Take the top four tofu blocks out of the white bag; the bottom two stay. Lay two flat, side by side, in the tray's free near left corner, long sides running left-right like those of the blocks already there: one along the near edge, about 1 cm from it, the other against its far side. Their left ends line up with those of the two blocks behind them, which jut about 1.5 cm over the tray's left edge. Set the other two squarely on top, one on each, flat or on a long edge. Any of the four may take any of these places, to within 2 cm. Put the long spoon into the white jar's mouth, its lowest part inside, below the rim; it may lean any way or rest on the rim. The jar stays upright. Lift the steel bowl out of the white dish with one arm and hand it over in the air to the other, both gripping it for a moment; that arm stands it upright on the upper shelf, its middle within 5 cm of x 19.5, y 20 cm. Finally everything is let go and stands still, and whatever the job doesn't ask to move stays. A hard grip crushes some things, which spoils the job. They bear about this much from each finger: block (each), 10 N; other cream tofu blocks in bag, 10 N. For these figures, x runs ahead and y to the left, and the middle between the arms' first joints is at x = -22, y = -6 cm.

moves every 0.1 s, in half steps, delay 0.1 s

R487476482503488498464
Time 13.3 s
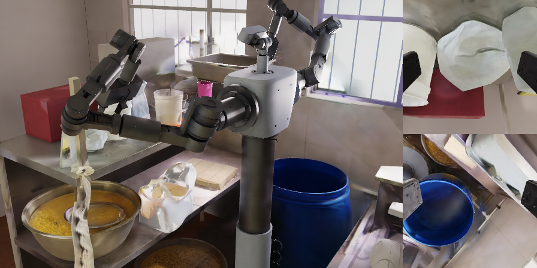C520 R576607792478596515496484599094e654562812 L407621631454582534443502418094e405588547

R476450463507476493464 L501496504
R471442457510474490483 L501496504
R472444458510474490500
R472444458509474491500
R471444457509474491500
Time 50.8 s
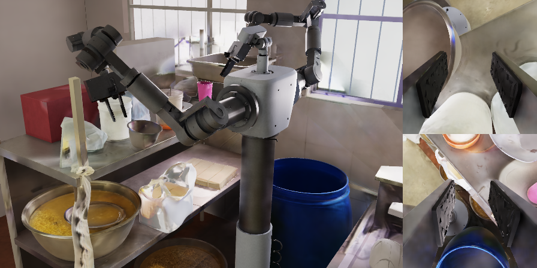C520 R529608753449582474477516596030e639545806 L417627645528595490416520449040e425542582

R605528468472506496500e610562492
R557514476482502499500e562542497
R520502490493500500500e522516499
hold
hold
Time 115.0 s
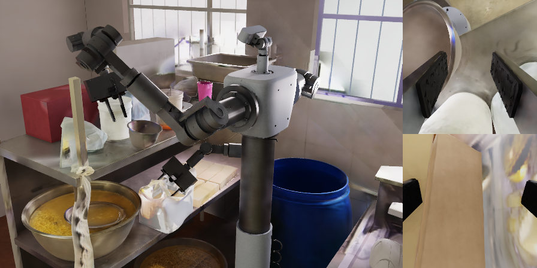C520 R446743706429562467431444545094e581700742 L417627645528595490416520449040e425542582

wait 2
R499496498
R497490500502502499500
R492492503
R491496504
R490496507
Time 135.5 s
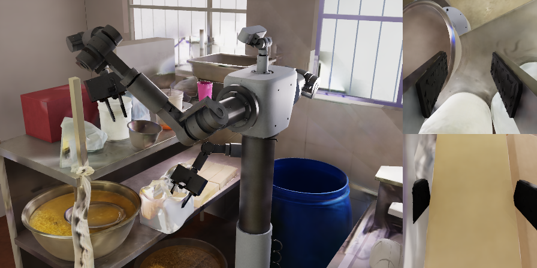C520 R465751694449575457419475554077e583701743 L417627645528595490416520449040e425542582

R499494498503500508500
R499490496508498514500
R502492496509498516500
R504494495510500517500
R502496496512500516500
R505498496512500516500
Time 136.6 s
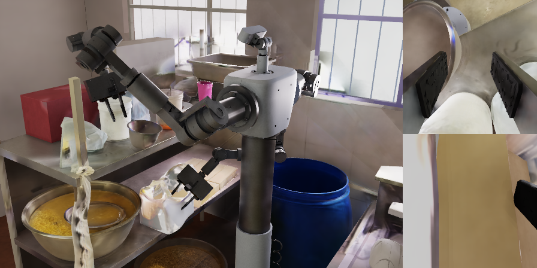C520 R466749693431565468429448547078e596705740 L417627645528595490416520449040e425542582

R503500498506498508500
R503498498507498510500
R504500499506500508500
R503500498506500508500
R503500498506500508500
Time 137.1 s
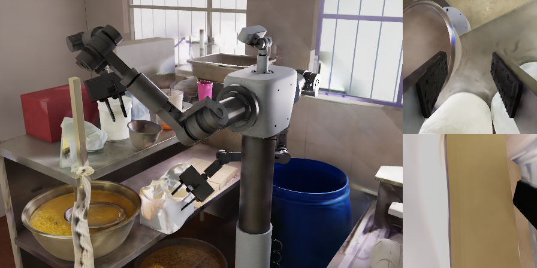C520 R467748692426561472434440544078e601705738 L417627645528595490416520449040e425542582

R503500498507500510500
R505500496507500510500
R503500498504498505500
hold
hold
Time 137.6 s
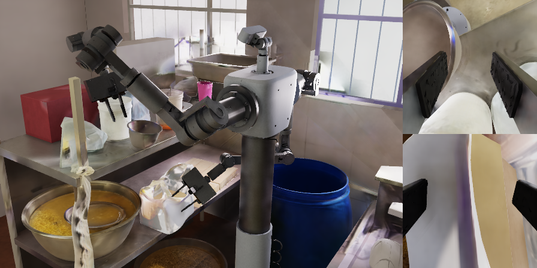C520 R468749691422557474437434541076e605706737 L417627645528595490416520449040e425542582

hold
hold
R506470498494498495518
R512438496487496489518
R504428502482494489505
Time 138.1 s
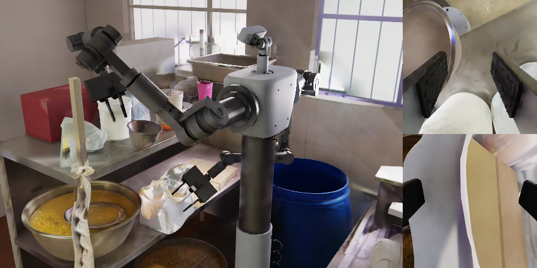C520 R470745690425559471435437542092e604706739 L417627645528595490416520449040e425542582

R496428505476492488500
R484456512483494490500
R477482516492496496500
R477490516493498497500
R479490515493498497500
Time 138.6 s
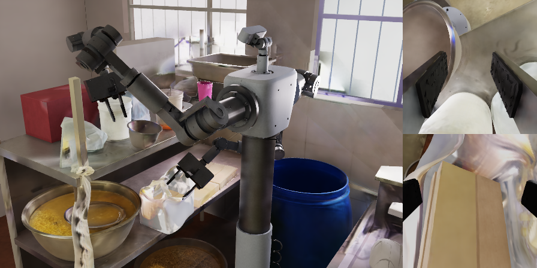C520 R466732693431559458428449547094e595703748 L417627645528595490416520449040e425542582

R479490515493498497500
R485494511
R484500509
R479502512
R477502516
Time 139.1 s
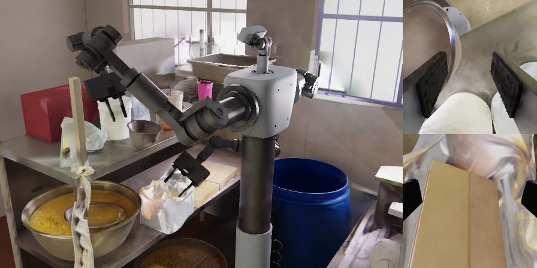C520 R461732697432559456427452548094e589702752 L417627645528595490416520449040e425542582

R476502515499500498500
R483502510
R483500510
R479502512
R478502514
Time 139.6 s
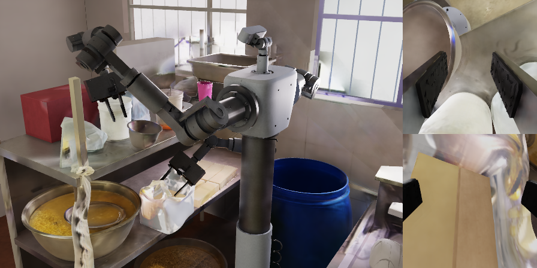C520 R457733700433559455426453548094e585700753 L417627645528595490416520449040e425542582

R479502515499500498500
R484500512
R486504508
R487508507502500499500
R487508507
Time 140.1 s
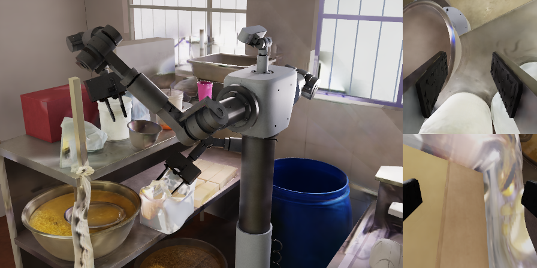C520 R452734703433560455426454549094e581698755 L417627645528595490416520449040e425542582

R487508507503502500500
R489506505
R491506504502502499500
R492506506
R494504505
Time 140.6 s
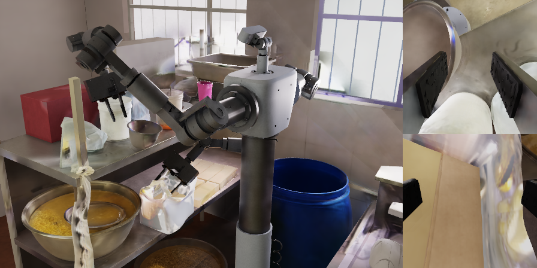C520 R449736705433561457426453548094e579698754 L417627645528595490416520449040e425542582

R495504504503500500500
R494504502
R494502502
R495502504502502499500
R495504504
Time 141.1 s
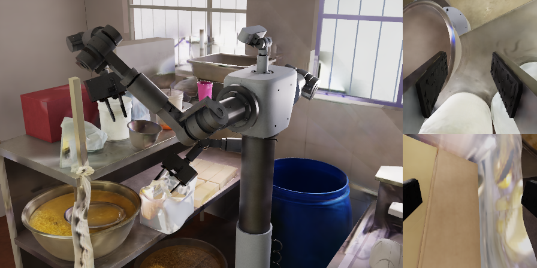C520 R448737706433562459426452548094e578697754 L417627645528595490416520449040e425542582

R494502502
R497502502
R497500502
R497502502
R497502502
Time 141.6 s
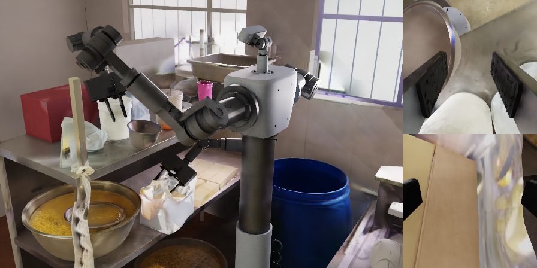C520 R447738706433562459426453548094e577697753 L417627645528595490416520449040e425542582

R496502501
R496502501502500499500
R497502502
R497502502
R497502502500502500500
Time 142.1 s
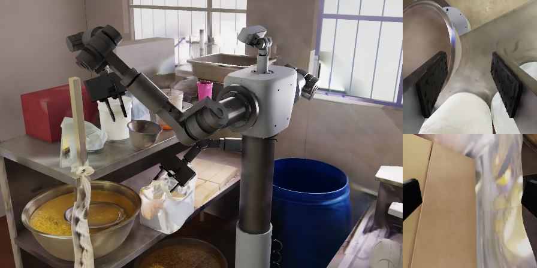C520 R446738707433563460426452548094e576697753 L417627645528595490416520449040e425542582

R497502502
hold
hold
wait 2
R500502497509502506500
R502506496517504513500
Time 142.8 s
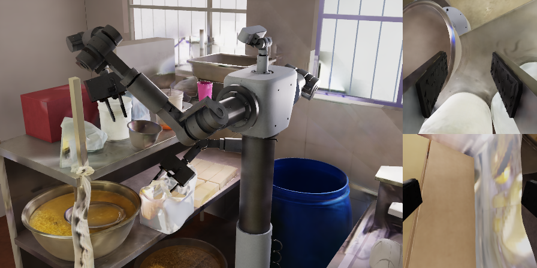C520 R445738708432563462428450548094e576697753 L417627645528595490416520449040e425542582

R505506494518504514500
R505508496518504511500
R502510496511502509500
R502510496506502505500
R502510499
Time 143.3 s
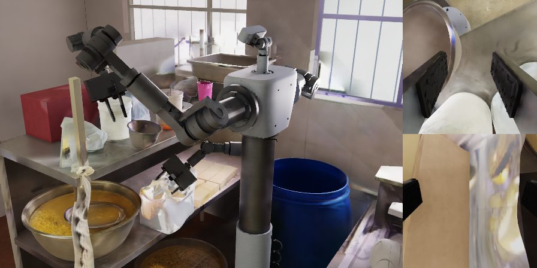C520 R445741707424560473435436542094e581700748 L417627645528595490416520449040e425542582

R502508499
R502504499
R500506500
R500506500
R500506500
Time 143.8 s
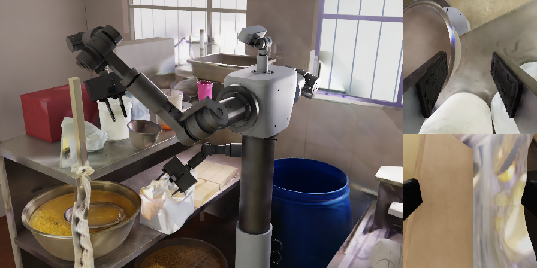C520 R445742707424559474435436542094e582700747 L417627645528595490416520449040e425542582

R500506500
R502504499
R502504499
R501504502
R502504499498498497500
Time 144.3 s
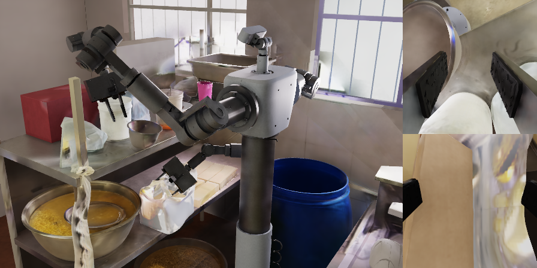C520 R445742706424559473436436543094e582700747 L417627645528595490416520449040e425542582

R503506498493498493500
R504506499493498493500
R504504499496498495500
R502502499496498495500
R503504498494498495500
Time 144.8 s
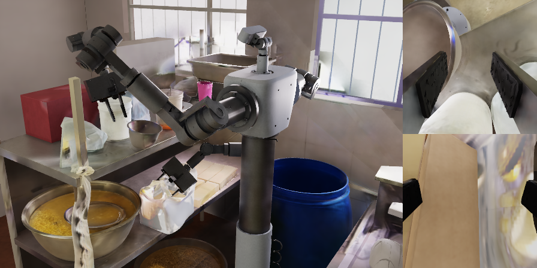C520 R446743706427561469432441544094e580699749 L417627645528595490416520449040e425542582

R504504499494500495500
R505506496494500492500
R505506496494498492500
R505504496494498495500
R504504499495498496500
